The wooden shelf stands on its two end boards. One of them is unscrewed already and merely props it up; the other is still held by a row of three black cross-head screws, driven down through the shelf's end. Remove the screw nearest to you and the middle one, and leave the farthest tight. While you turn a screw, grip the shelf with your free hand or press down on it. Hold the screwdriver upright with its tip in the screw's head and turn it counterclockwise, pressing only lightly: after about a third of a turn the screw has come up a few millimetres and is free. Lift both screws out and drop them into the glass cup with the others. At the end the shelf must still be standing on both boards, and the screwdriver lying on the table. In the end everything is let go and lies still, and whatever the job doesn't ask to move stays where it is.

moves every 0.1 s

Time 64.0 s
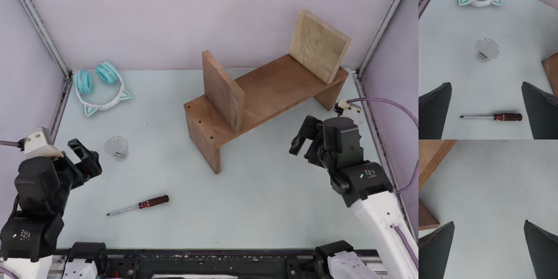C557 R561680364503558581593528476085 L415670351484537592593473527086

R488498503506494499495 L507507500496506504500
R477496505511489497495 L514515499492513507500
R467493508517484496491 L520522499489518510492
R463486512521483495494 L523527499486522513492
R465480516524484495491 L525528499485524514491
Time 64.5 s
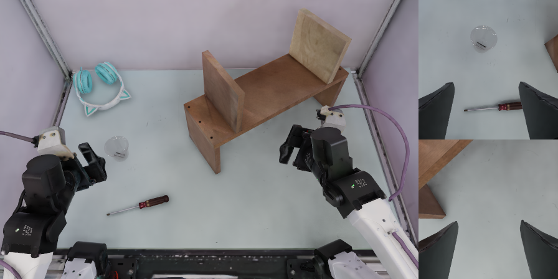C557 R551683364490551586596527495074 L420675350493545589597482516078

R466478518526484495494 L525527498486524514500
R466477518526484496491 L524527498486524514493
R465476518527484496494 L524527497487524514495
R463473517527483497491 L523526497487524515493
R461472516528482497495 L523526496487525515500
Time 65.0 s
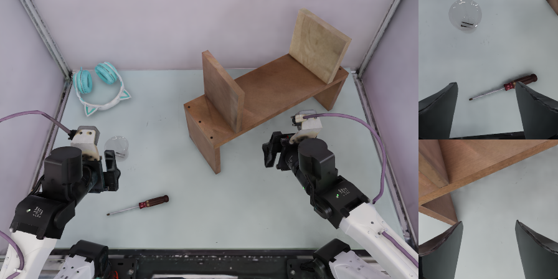C557 R538681368473531591596518522062 L428685350509560580600498491069

R460474515527482497491 L523526496487525514493
R458474514527480497494 L522526496487524514500
R457474512527479498491 L523525496487525514493
R456472511527479498495 L523525495487525513500
R467473507522484500500 L522524495487525513494
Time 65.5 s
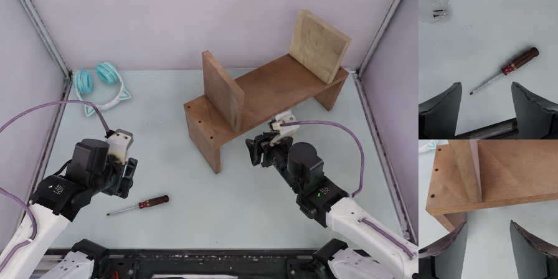C557 R525680373455514588589505545051 L437695350517575563592510463060

R478474503517489501500 L522522495488524512500
R489476501512494502500 L523521496489525512493
R494481500509496502500 L523519496489525512495
R495487499507497502500 L522517497489525511493
R496489499505498502500 L522515498490525511500
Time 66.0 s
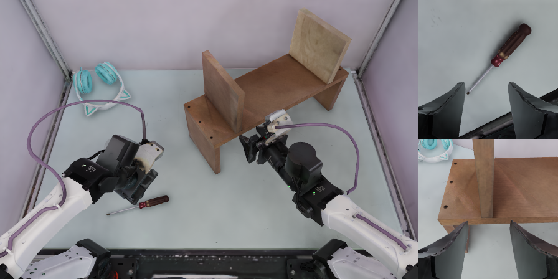C557 R521676373449505586586501551051 L444708347518589541577514437051

R497491499504498502500 L522512500491525510494
R498494499 L522511501491525509500
R499497499 L519513501490525509495
L516514500490525509500
L512514500490525509500
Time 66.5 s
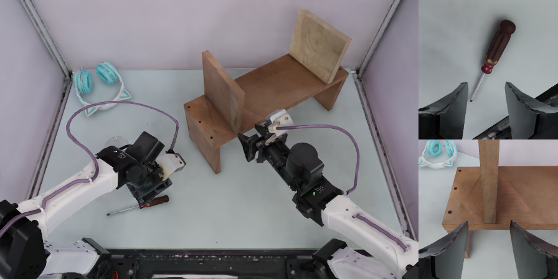C557 R520674373447501585585500553051 L449717347513597522556512418045

R501502500 L509512499491523507500
L507508500492520506500
L507502500495515503500
L507500500496513502500
L507499500496512502500
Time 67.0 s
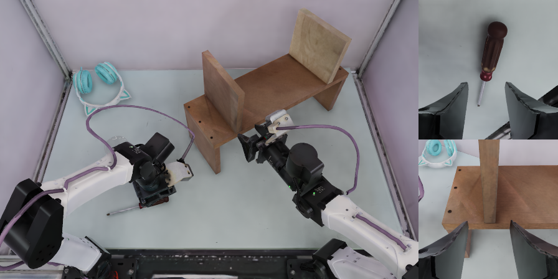C557 R520674373447501585585500553051 L450723347508599512540508409045

L506500500496512502500
L506502499495512503500
L505502498495512503500
L506501499495511502500
L506498499497509501500
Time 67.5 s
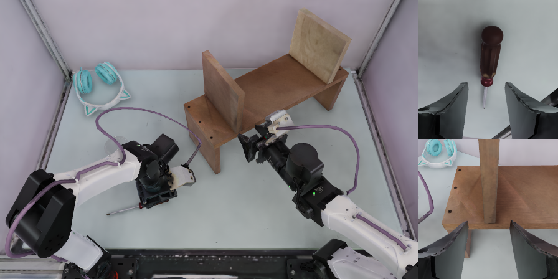C557 R520674373447501585585500553051 L450726347504600506531504405045

L506495500498507500500
L506493499499505499500
L505493499499504499500
L505493499499504499500
L505493499499504499500
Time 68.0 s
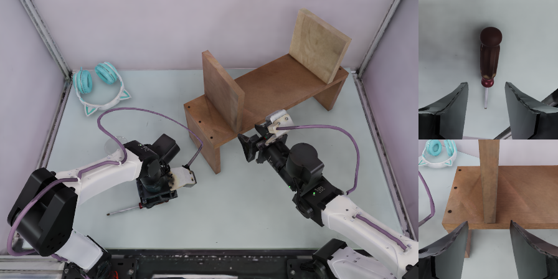C557 R520674373447501585585500553051 L450726347504600505529504404045

L505494499499503499500
L503496499
L501498498
hold
hold
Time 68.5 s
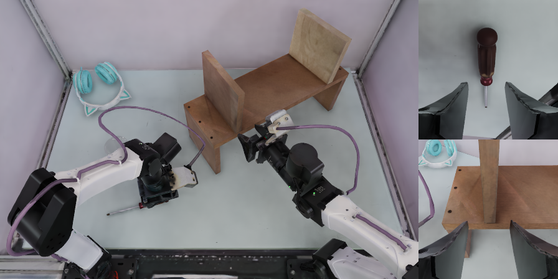C557 R520674373447501585585500553051 L451725346505600504527503404045

hold
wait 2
R494500510 L499499503493501498495
R488499520 L498499505485502496495
R483500528 L496499507478502494494
R480493531 L492501505474502494500
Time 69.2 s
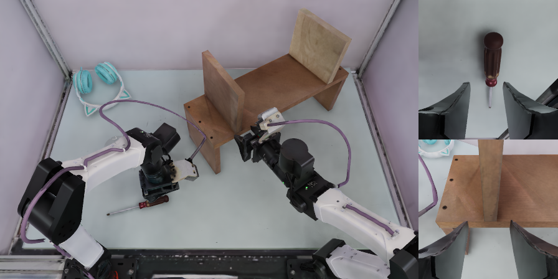C557 R518680377448509585585500553051 L452724350509599493525491404039

R481483530506501504500 L491502498472504493495
R483480528508501505500 L492501493472505493500
R487478522508501505500 L494500490478505494500
R491483517507500505489 L496504486482504495500
R493484513507500505489 L497506484486503496500
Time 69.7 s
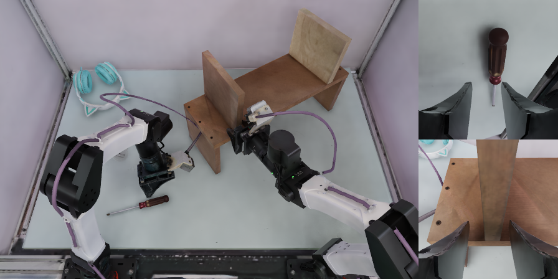C557 R513683384448508585585500553044 L451725352514594469520467408036

R494487512507500504492 L498508486487501497500
R495488511506501504500 L498507490490500498500
R497488509505501503500 L498507491493499499500
R498487507505501503500 L498506491495499499500
R499487506504501503500 L498507491496499499500
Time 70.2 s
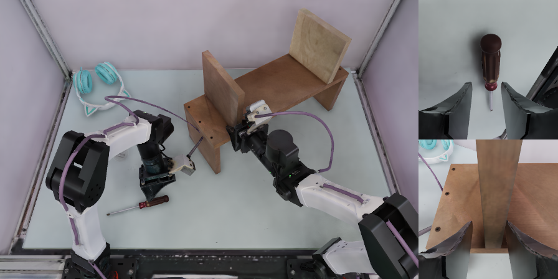C557 R512682385447506585585500553040 L451728350514592463518461410036

R499488506504501502500 L498510490496499499500
R499489506503500502500 L497512489496498500500
R499490506503500502500 L496511489496498500500
R499491505 L495509489495498500500
R500491504 L496507490495498500500
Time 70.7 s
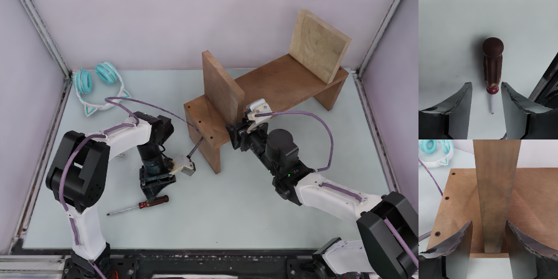C557 R512681386448503585585500552040 L452729350515592464518461409036

R500493502 L496507489495498500500
R500496501 L495507489495498501500
L495507489495498501500
L495506490496499501500
L497504494497499500500
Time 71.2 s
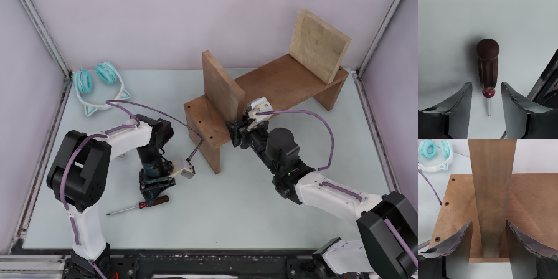C557 R512679387448501585585500552040 L451731348515591461518458411036

L499501497
hold
hold
hold
R501499500 L499503498
R502498501 L498507496
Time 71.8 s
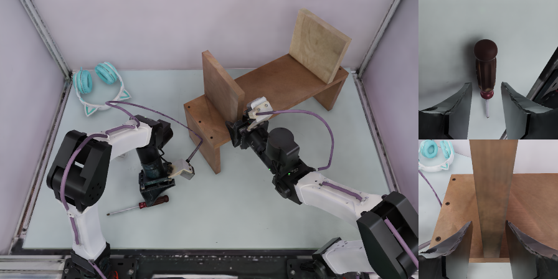C557 R512679387448501585585500552040 L451731347515590460519457412036

R502498501500501499494 L499509495500500500495
R501499500499501499494 L500509497501500500495
R501501499499500499491 L502507500502500500493
R501502499499500499495 L502506500
R501503498499500499492 L502505500501499500495
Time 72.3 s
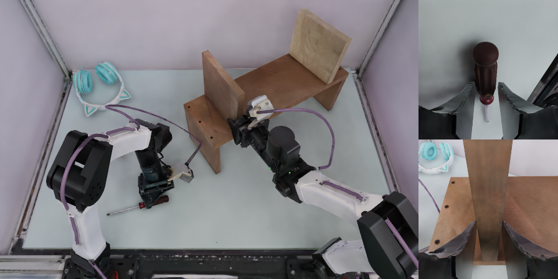C557 R512678387448501585585500552030 L450733346515590459519457412028

R501503498499500499495 L501504500
R501503499 L502504499
R501502499 L502504499
L501504499
L501504499
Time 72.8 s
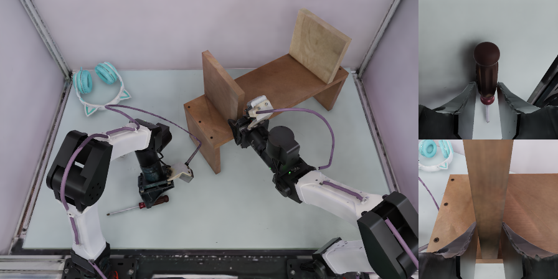C557 R512679387448502585585500552026 L450733346516590460519457412026

L501504499
L501504499
L501504499
L501504499
L501504499
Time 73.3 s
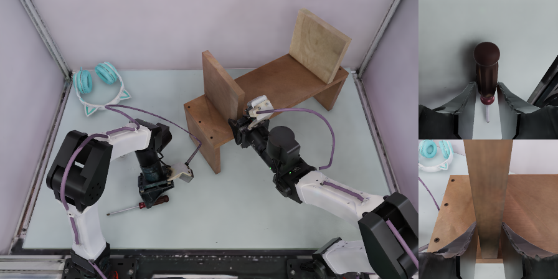C557 R512679387448502585585500552026 L450733346516590460519457412026

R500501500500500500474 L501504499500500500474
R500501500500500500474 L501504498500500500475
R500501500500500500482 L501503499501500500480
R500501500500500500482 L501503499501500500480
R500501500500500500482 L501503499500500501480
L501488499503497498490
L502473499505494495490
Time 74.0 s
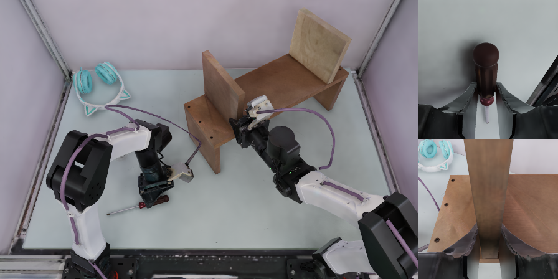C557 R512679387448502585585500552019 L450733345516590460519457412021

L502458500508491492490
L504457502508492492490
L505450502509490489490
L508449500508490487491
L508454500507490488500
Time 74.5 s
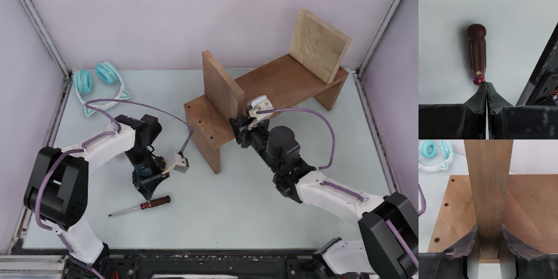C557 R512679387448502585585500552019 L452721346530591472523465409000

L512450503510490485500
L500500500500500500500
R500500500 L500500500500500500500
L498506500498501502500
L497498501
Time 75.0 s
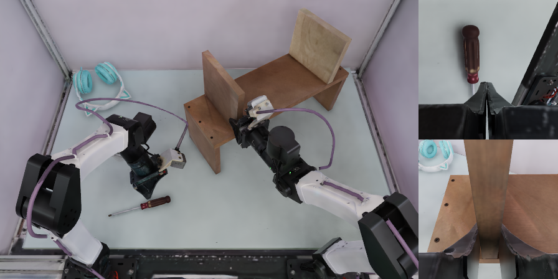C557 R512679387448502585585500552019 L453719346536590474525464410000

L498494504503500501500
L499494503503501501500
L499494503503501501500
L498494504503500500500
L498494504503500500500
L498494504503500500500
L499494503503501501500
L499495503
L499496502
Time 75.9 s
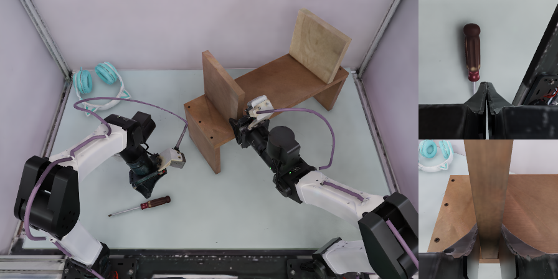C557 R512679387448502585585500552019 L452718346535590475525466409000

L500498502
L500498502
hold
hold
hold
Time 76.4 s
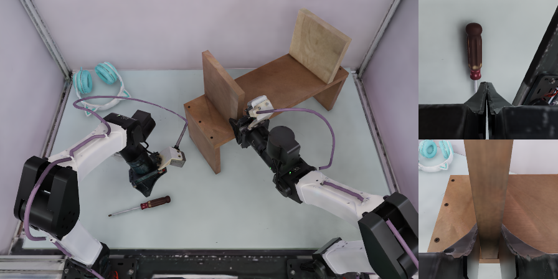C557 R512679387448502585585500552019 L452717347535591476525466409000

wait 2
L501506501500502504521
L501509503501504508521
L501512504501505511519
L503512503500504510500
L502514503499503510521
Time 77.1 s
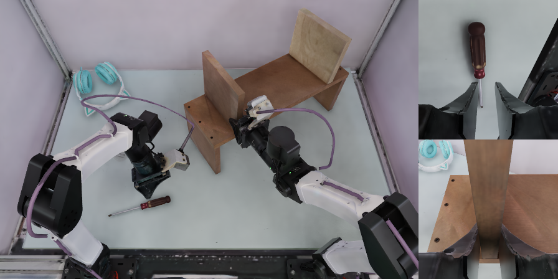C557 R512679387448502585585500552019 L452718347527593476522470407023

L501515503500502511521
L502515504500503512515
L502516504500503512500
L502514505500501510500
L501511504500499507500
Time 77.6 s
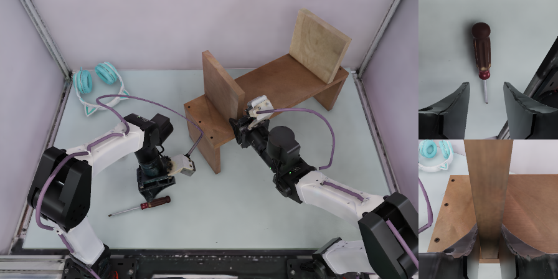C557 R512679387448502585585500552019 L452721348515596476520473406041

L501508503500498504500
L502506502500498503500
L503506501
L503506501
L502505500
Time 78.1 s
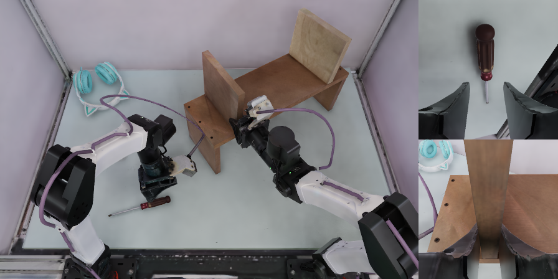C557 R512679387448502585585500552019 L452723348512596476522474406041

L501502501
hold
hold
hold
L498506498496501499493
L497512496493501498493
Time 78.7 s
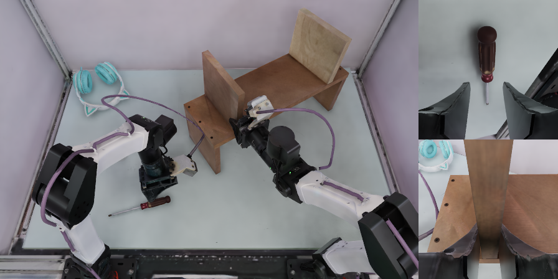C557 R512679387448502585585500552019 L452724349512596475523473406038

L496515495491501497495
L497514495491501496500
L498509496494501495500
L500507495496501495500
L502507494497502495500
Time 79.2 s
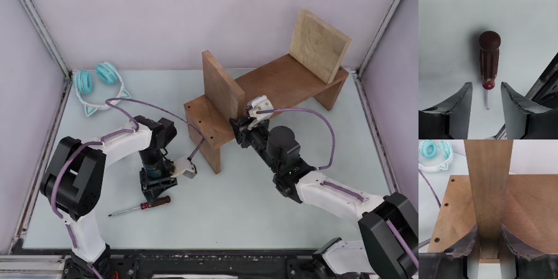C557 R512679387448502585585500552019 L452728348512595470522468408035

L501509493497502496500
L500512491496501496500
L499513489495501497500
L498511488495501497500
L498507489495501497500
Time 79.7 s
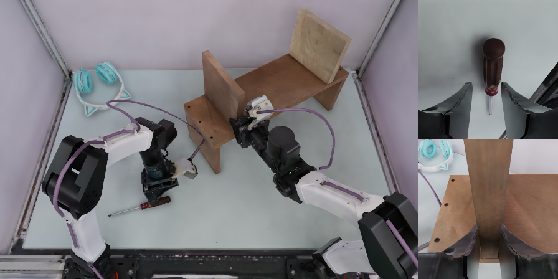C557 R512679387448502585585500552019 L452730349513595470522468408035

L498505490496501497500
L498504490496501497500
L498504490496501498500
L498503491496501498500
L499501494497500498500
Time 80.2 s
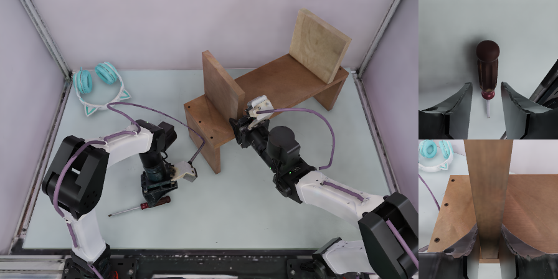C557 R512679387448502585585500552019 L452731347514594468521465408035

L499500497
L499500498
hold
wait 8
L499503498
L499506498
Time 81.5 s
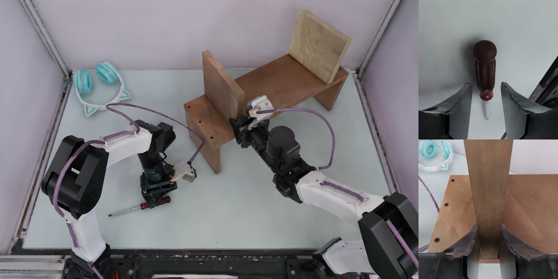C557 R512679387448502585585500552019 L452731346515593466520463409035

L499507498
L500508500501500500495
L502508502502500500495
L503508503503500500493
L503508504503499499500
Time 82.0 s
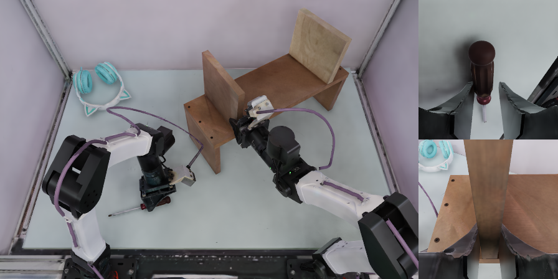C557 R512679387448502585585500552019 L451733344514592464520462410029

L503506505503499499495
L503505505
L503505504
L503505504
L503505504
L503504503
L502504502
L502504502
L502504502
L502504502
L502504502
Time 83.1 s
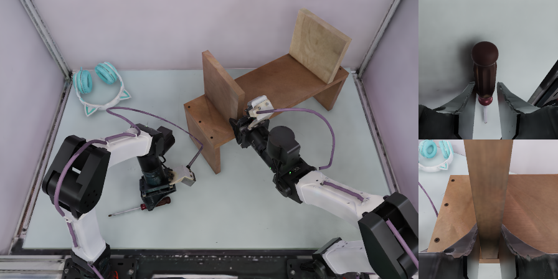C557 R512679387448502585585500552019 L451734344514592465521462410025

L502504502501500500475
L502504502502500500475
L502503502501500500479
L502503501501500500479
L502503501501500500479
L502503501
L502503501
L502503501
L502503501
L502503501
L502503501
L502503501
L502503501
L502503501
L502503501
L502503501
L502503501
L502503501
L502497501
L502491501
L503468502505496495490
L504445503508492490490
L508428505513489484490
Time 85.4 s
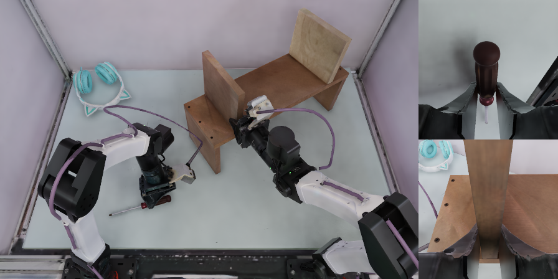C557 R512679387448502585585500552019 L452729345519593469522466409022

L511419505515488480490
L515425506515488479490
L519434506513489478490
L521441506513490477490
L523442508514491476490
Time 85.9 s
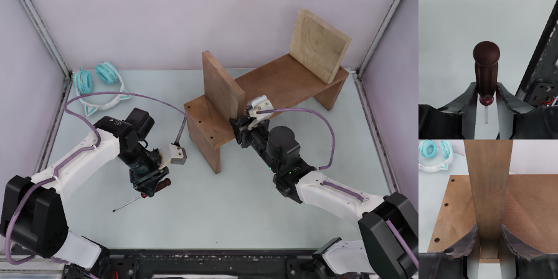C557 R512679387448502585585500552019 L456708346543590489527476407022

L525440511516492474490
L527438513518493473490
L528437516519495472490
L528436517520496471490
L529434517521499471490
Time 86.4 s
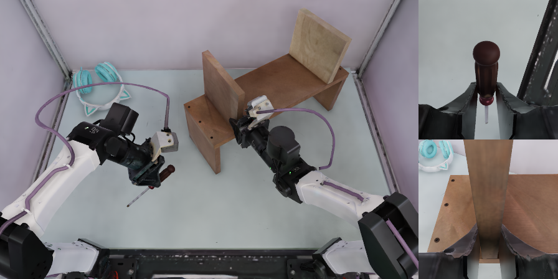C557 R512679387448502585585500552019 L463695347563578504528482406022

L529433517522500471490
L529431516522502471490
L528430515522503471490
L528429514522505471490
L527429513523507472490
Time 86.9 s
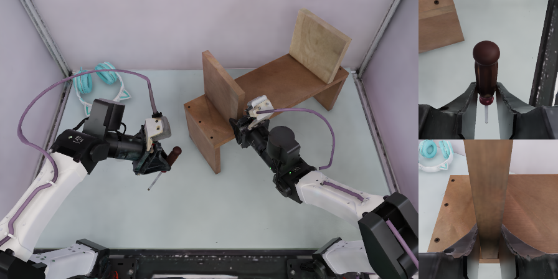C557 R512679387448502585585500552019 L472676352584552517523494403022

L527428512524509472490
L526428511524511473490
L527430511525513474490
L528432511525514475490
L533442514525516477490
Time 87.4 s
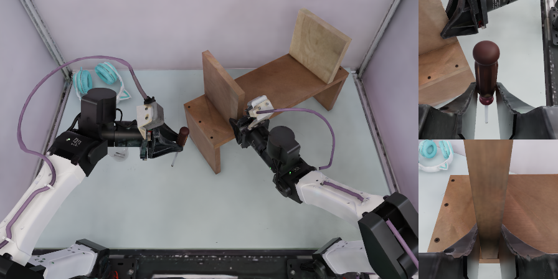C557 R512679387448502585585500552019 L481659356596524514513509401022

L534453517523516480490
L530464514519513484490
L527470510517512487490
L522472507516510488490
L520474506515509490490
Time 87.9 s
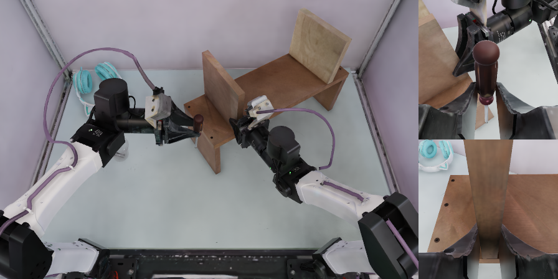C557 R512679387448502585585500552019 L491656362600509503501520402022

L517478506514507492490
L514479504512506493490
L512478503511505493490
L511478503511504493490
L510478503510504494490
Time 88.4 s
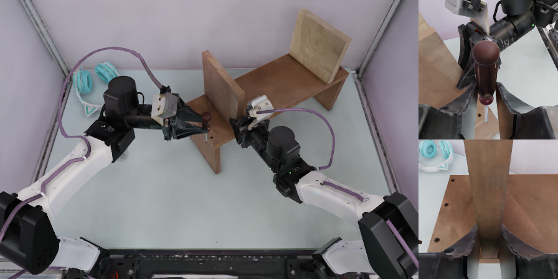C557 R512679387448502585585500552019 L496656365600505497496525403022

L510479503510504494490
L509479502509503495490
L507478501509502495490
L505476500509501495490
L504476500509501496490
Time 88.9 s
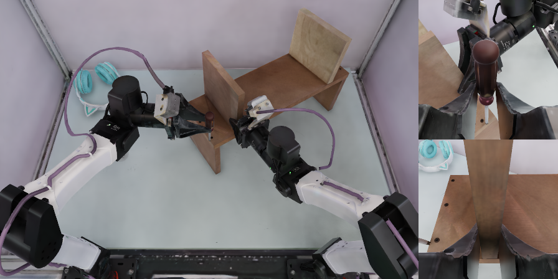C557 R512679387448502585585500552019 L498657366600503494493526404022

L503477500508500496490
L503478500507500496490
L503477500508500496490
L502478500507500497490
L501481501506499497490
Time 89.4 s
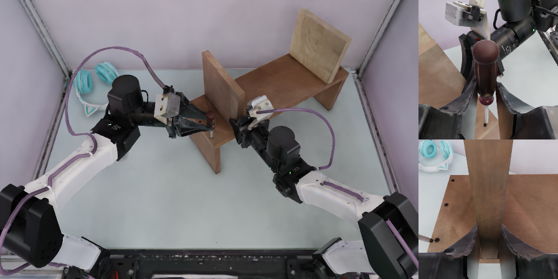C557 R512679387448502585585500552019 L498655365600502493493529405022

L500485501504499498490
L500493500
L499497499
L499497499
L499498499
L499498499
L499498499
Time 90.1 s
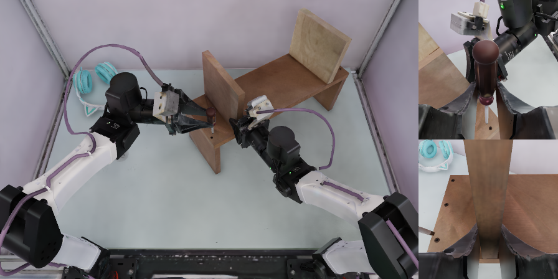C557 R512679387448502585585500552019 L499651365600500493493533406022

hold
hold
hold
L500502501
L500502501
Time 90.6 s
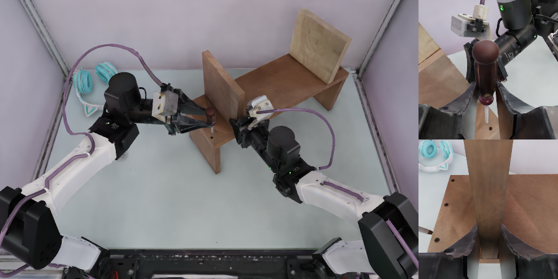C557 R512679387448502585585500552019 L499651365600500493493533406022

L500502501
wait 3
L500504501
L500507501
L499510501
L499513501
L499514500
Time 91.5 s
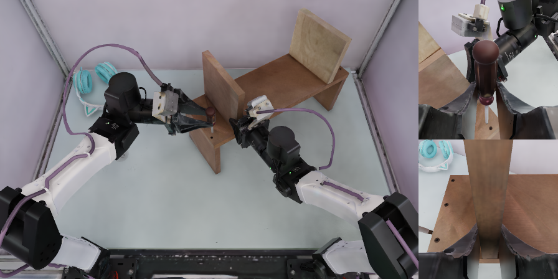C557 R512679387448502585585500552019 L499651365600500493494533406022

L499517500
L499520500
L499519500
L499516501
L499513501
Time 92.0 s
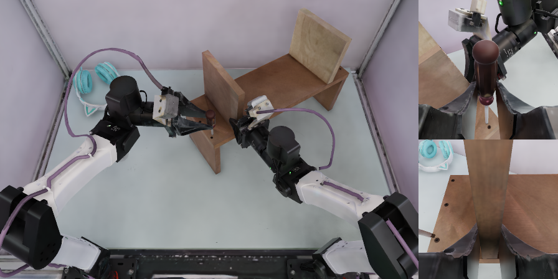C557 R512679387448502585585500552019 L498653365600500493494534406022

L499512501
L499513501
L499513501
L499512501
L499508501
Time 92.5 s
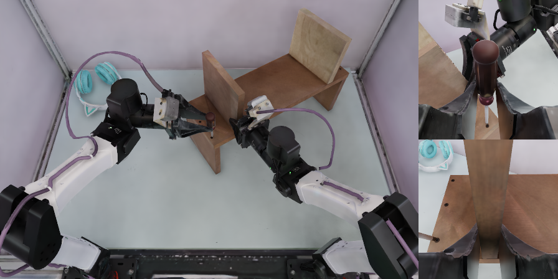C557 R512679387448502585585500552019 L498655365600500493494533406022

L499504501
L499503501
L499502501
L500502501
L500502501
L500502501
L500502501
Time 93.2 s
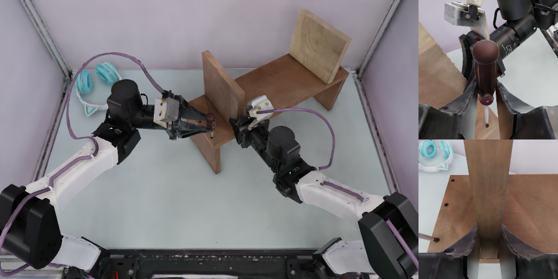C557 R512679387448502585585500552019 L498656365600500493494533406022

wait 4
L499501500
L498502500
L498502500
L499503500
L499503500
L499502500
hold
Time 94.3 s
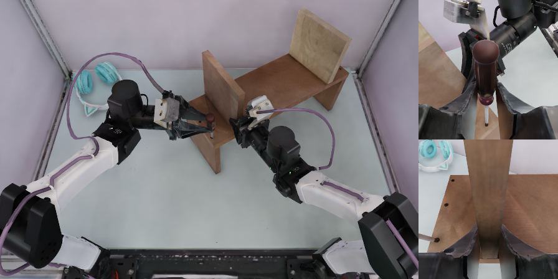C557 R512679387448502585585500552019 L498656365600500493494533406022

hold
hold
hold
hold
L499501500
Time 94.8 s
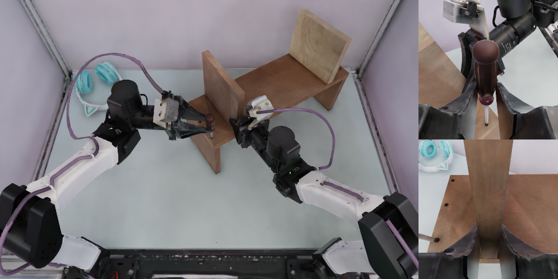C557 R512679387448502585585500552019 L498656365600500493493533406022

L499501501
hold
hold
hold
hold
